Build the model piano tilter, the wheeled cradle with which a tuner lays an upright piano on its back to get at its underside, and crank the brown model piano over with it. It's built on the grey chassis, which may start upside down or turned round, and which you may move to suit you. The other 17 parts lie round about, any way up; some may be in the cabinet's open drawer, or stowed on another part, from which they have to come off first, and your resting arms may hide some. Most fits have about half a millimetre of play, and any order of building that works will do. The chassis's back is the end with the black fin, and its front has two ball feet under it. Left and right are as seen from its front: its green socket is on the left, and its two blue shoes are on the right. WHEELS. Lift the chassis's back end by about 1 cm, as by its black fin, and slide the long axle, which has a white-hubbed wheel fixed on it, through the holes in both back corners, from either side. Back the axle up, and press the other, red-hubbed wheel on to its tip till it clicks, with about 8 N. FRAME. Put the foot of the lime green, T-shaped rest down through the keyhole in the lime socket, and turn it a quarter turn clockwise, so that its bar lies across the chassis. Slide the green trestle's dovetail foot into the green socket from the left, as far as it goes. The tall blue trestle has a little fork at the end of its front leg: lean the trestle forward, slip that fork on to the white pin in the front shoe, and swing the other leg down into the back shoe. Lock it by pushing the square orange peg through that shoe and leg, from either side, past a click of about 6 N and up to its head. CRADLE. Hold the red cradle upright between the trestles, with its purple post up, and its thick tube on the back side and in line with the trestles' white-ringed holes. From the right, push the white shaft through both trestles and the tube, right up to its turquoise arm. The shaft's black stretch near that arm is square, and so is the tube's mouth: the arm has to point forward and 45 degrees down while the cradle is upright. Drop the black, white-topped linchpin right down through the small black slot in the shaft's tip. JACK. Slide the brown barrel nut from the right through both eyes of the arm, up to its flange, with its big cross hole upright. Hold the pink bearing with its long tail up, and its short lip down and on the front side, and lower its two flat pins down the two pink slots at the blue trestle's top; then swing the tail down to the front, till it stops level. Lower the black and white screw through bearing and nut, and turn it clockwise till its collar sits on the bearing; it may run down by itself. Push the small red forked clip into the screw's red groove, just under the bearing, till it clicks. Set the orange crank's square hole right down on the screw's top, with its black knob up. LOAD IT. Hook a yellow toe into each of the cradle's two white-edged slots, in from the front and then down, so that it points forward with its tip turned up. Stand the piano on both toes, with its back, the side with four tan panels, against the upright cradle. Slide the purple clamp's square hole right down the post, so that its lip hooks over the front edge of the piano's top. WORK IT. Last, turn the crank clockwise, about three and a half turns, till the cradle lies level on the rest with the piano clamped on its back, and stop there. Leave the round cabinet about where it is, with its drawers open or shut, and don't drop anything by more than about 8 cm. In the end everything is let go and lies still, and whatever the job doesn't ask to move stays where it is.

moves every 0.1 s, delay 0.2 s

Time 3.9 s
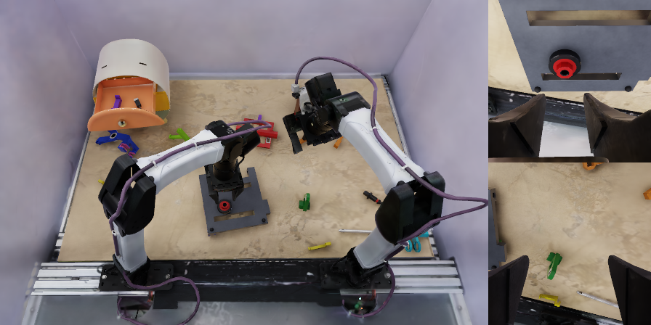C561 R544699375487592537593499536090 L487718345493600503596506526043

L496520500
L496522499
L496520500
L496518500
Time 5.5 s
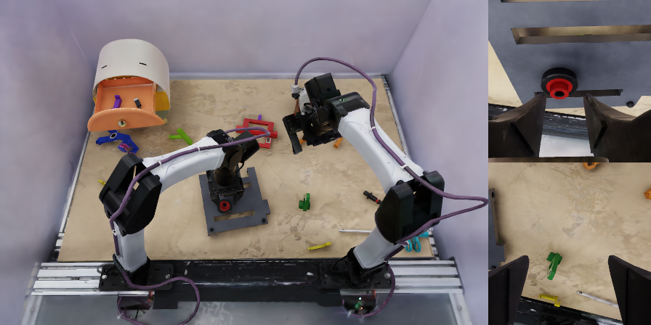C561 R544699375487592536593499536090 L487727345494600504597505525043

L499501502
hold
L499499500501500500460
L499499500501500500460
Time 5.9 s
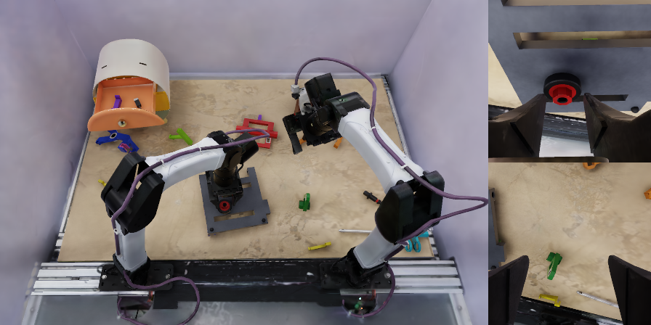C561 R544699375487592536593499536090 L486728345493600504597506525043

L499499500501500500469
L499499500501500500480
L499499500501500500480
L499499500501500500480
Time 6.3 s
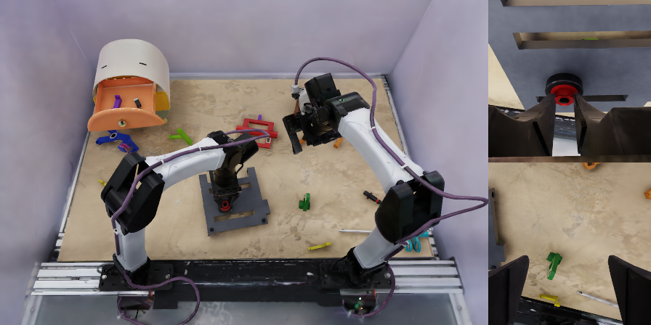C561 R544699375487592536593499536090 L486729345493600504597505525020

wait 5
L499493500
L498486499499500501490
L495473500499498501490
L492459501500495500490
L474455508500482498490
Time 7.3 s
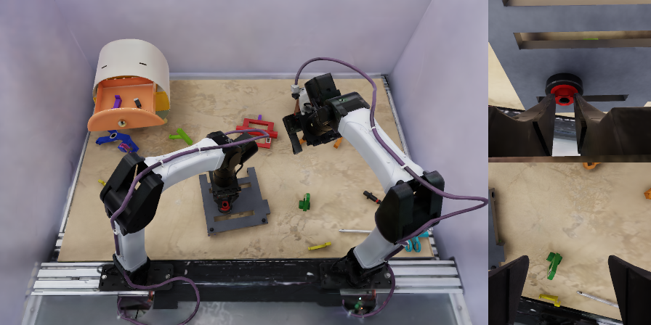C561 R544699375487592536593499536090 L486728345493600504597506525020

L453457512501468496490
L433471516500458496490
L425486515498454495490
L428502513497458495490
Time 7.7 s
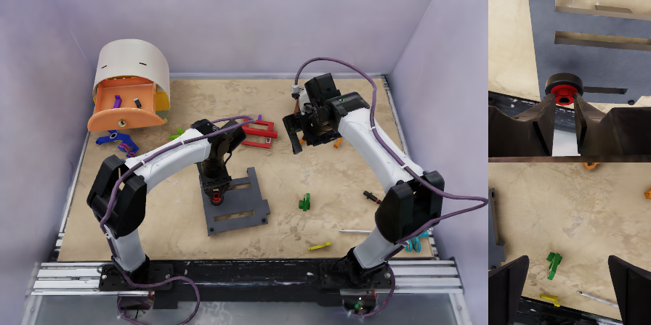C561 R544699375487592536593499536090 L476718349493600505591504541020

L434511514497462494490
L445515514499470493490
L454516517502476492490
L464515517504483492490
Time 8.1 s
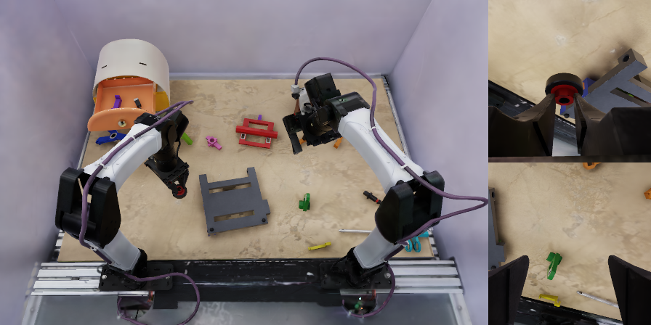C561 R544699375487592536593499536090 L448719353491600499564507577020

L470515517505489492490
L475514516505494493490
L478515515504497493490
L482515513504499494490
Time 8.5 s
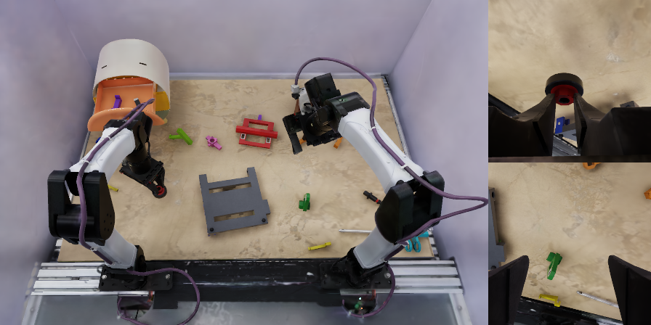C561 R544699375487592536593499536090 L431726356494600498544504590020

L484517512503500494490
L489515510502501494490
L493512510502501495490
L499507509502502495490
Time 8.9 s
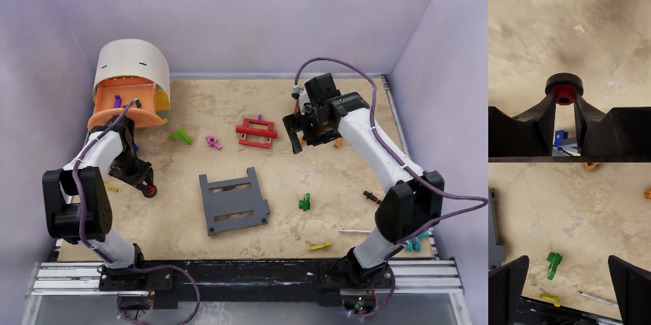C561 R544699375487592536593499536090 L423730357495600500541502591020

L503504507501502495490
L505502506501502495490
L506502505500501495490
L506501505501501495490
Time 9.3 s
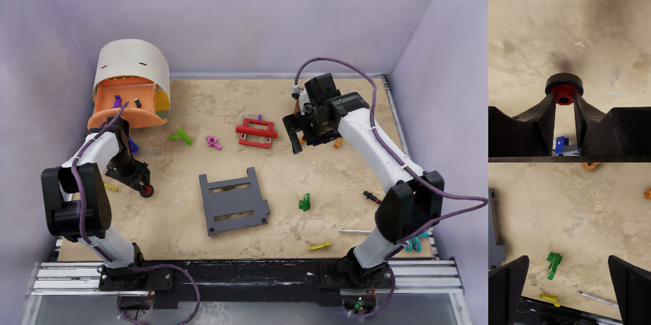C561 R544699375487592536593499536090 L422732358495600501542501591021

L506501505500500495490
L505501505501500496490
L504500504501500497490
L502498505
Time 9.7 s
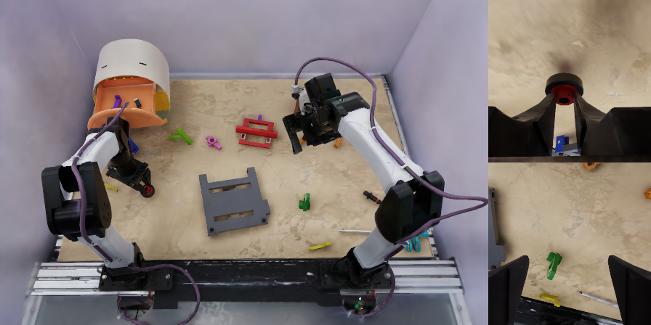C561 R544699375487592536593499536090 L423733358498600501542500591021

L501497504
L499498504
L499498504
L499498504
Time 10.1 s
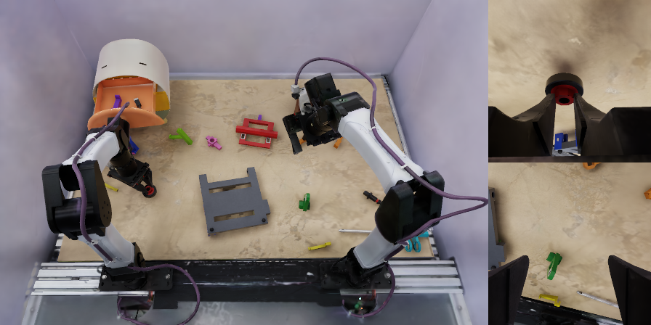C561 R544699375487592536593499536090 L424733359500600501542499591021

L499498503
L499498502
hold
hold
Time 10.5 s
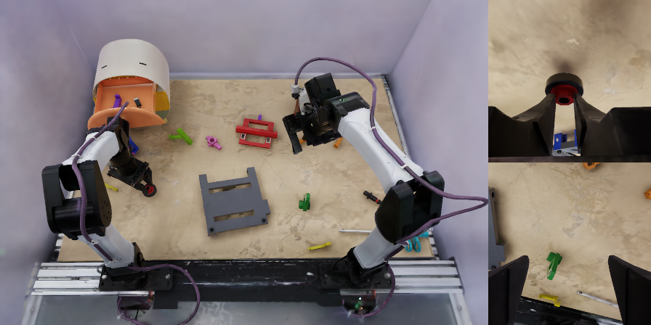C561 R544699375487592536593499536090 L424733359500600501542499591021

L499502500
L499505501
L498506500499501501490
L498509499
L498511498
L498510497
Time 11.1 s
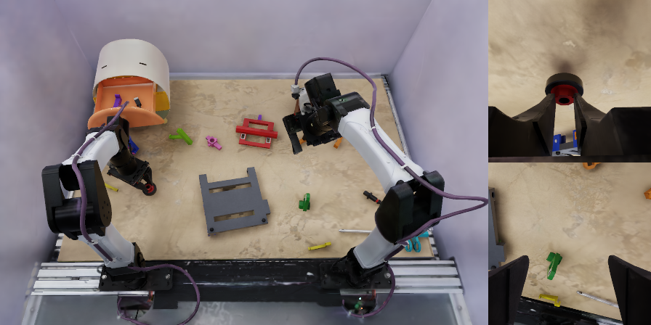C561 R544699375487592536593499536090 L423733360500600503543498590021

L499511496
L499513495
L499512494
L499514492497501500490
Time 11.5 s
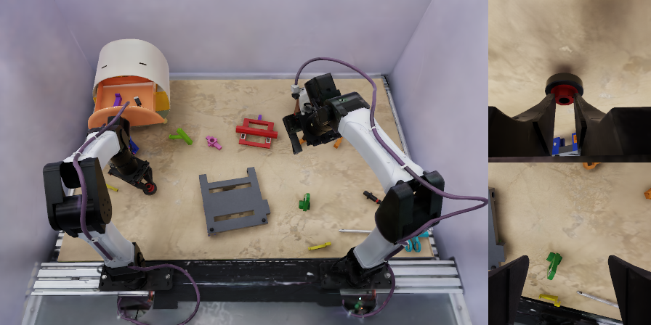C561 R544699375487592536593499536090 L423734362500600504543497590021

L499516490496501500490
L500515488496501500490
L500513488495500500490
L501510488496500500490
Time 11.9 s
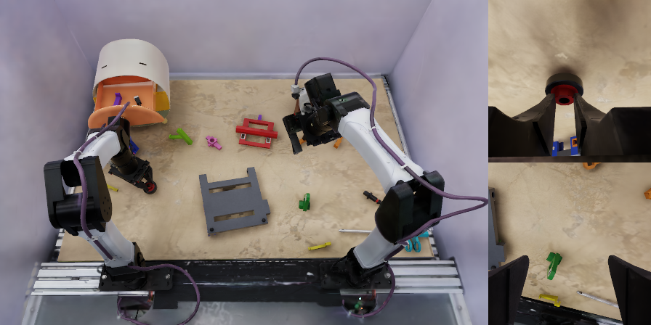C561 R544699375487592536593499536090 L423736363500600505543496590021

L501509489496500500490
L501508488496500500490
L501508488496500500490
L501507488496500500490
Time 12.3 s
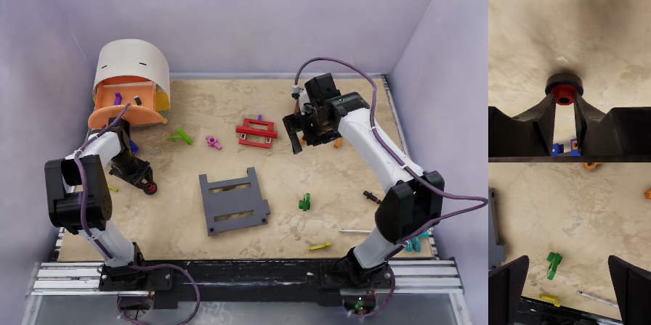C561 R544699375487592536593499536090 L423737363500600505543496590021

L500504493
L500502496
L500502497
L499502497
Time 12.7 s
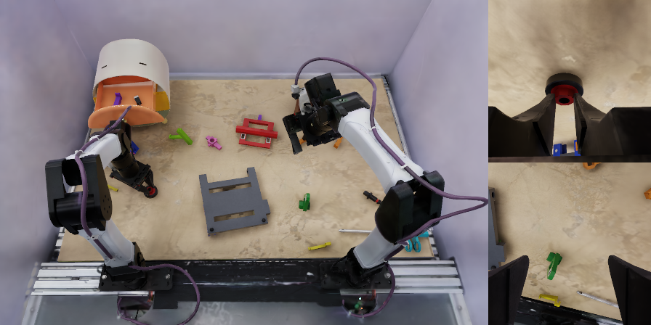C561 R544699375487592536593499536090 L423738361500600502543498590021

L500502497
L500502497
L500500500500500500490
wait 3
L500499499500500500514
L501499498499500500514
L501499498499500500513
L500497502
L500496503
L500496503
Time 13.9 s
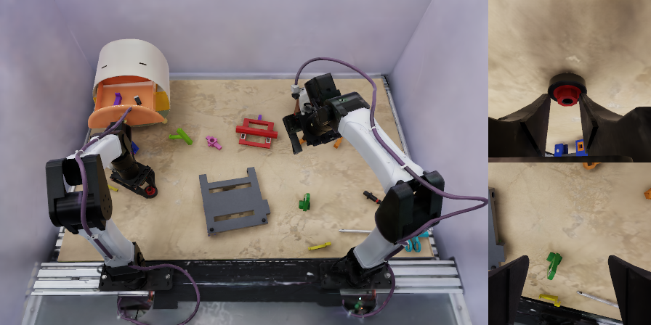C561 R544699375487592536593499536090 L423739359500600501543499590033

L500496503
L500496504
L500496504
L500496504
L500496505
L500496505
L500497503
hold
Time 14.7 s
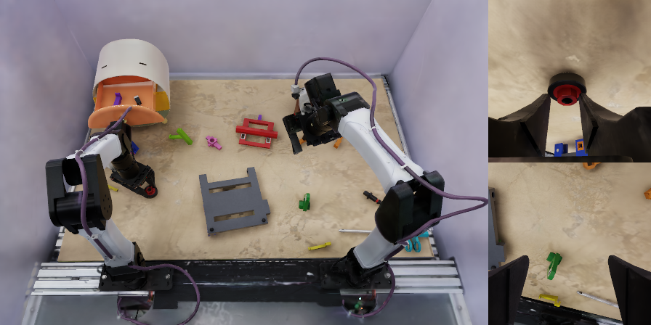C561 R544699375487592536593499536090 L423738360500600501543499590033

hold
hold
R498501499498493502500 L501493500
R496501497497486503500 L500487500
R492503493495474507500 L501475500501501500500
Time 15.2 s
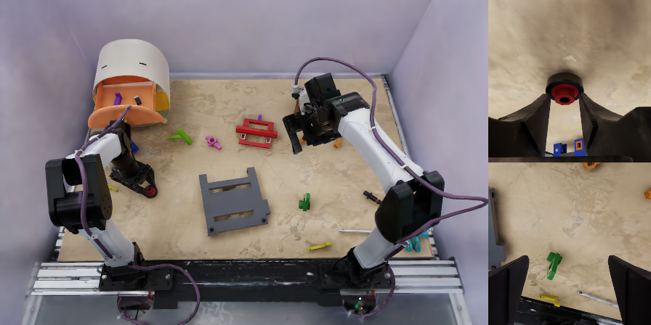C561 R544699375487592536593499536090 L423738360500600501543499590033

R490504490494465510500 L501466501503501499500
R486504487495458514500 L506464493505506497500
R483503486497455517500 L511468484507511495500
R480503485501454521494 L519475473509519492540
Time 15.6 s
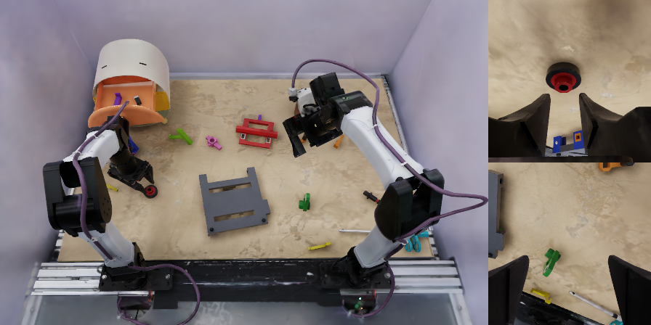C561 R543700373475593529585506553090 L423732361500600503544497590033

R477503484505454524494 L525482466511525489540
R476506483509456527495 L531487457514533488539
R476510480511458529500 L535488454517539487513
R474511482515460531500 L540489458517545488508
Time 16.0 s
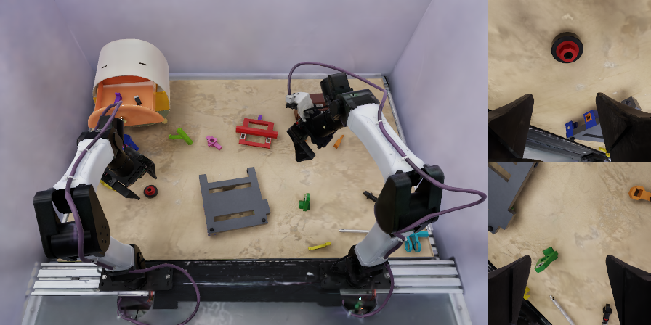C561 R542701371451586515557518580085 L426723355504599513555486582073

R472508485520463534500 L542490465516548490500
R471506488522468533500 L544495474512551493500
R472506489522472532500 L544500478508552496500
R475502493520478528500 L544502484506552499500
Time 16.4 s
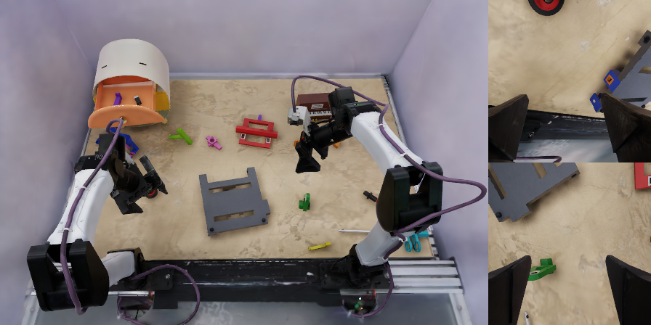C561 R538708366429570503522519596085 L436717343519595526580470551083

R478501495518483524500 L543503489505551501500
R484499496512489518500 L544502496504550502500
R488497496507493513500 L545501503504549503500
R492495496503496509500 L547500509504548505500
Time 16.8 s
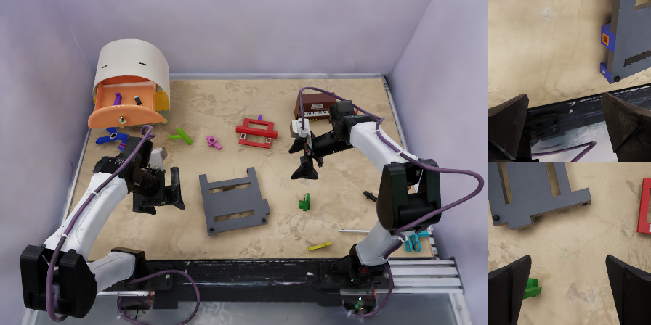C561 R534712365416554498500504600085 L449717337529594518595469504083

R494496495500497507500 L548502510504547508500
R495497493498498506500 L551503515504546511500
R496498492497498505500 L553505517504545513500
R497499493497498504500 L555507519505545515500
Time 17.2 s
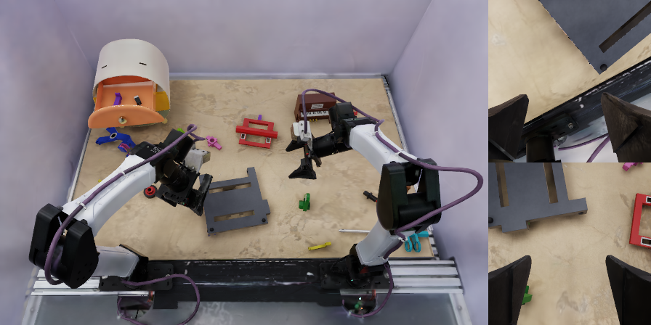C561 R532711366413549499497497600085 L465717337529596504587476458083

R498500494497499503500 L555508519505544517500
R499500496 L557509519505544519500
R499500496 L558509520504544521500
R500500498 L536508513503531517500
